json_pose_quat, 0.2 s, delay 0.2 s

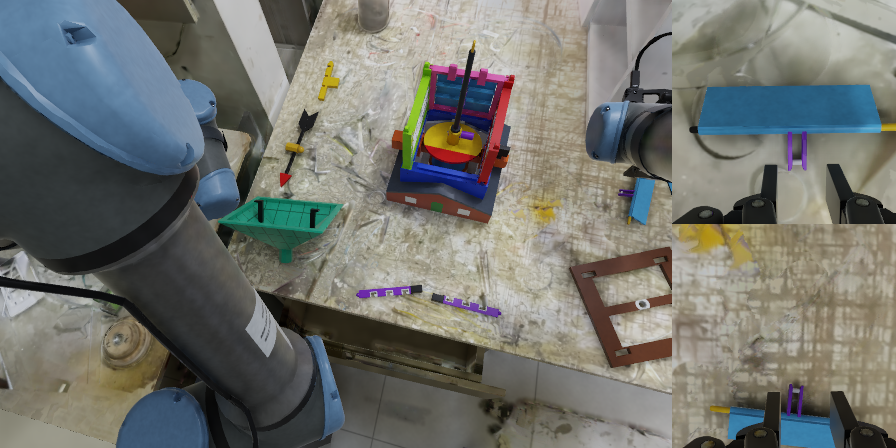R 608 -335 120, 7 5 -100, 100 -1 7, 27. L 384 496 133, -14 42 -90, 96 29 -1, 27. Camera 91 7 885, 36 21 -91, 23 -96 -13
{"right": {"position": [0.608, -0.335, 0.120], "rotation": [0.005, 0.711, 0.702, 0.044], "gripper": 0.027}, "left": {"position": [0.384, 0.496, 0.133], "rotation": [0.186, -0.579, -0.783, -0.132], "gripper": 0.027}}

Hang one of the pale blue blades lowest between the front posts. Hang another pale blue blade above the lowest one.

{"right": {"position": [0.610, -0.352, 0.101], "rotation": [-0.016, 0.735, 0.677, 0.046]}, "left": {"rotation": [0.186, -0.579, -0.782, -0.133]}}
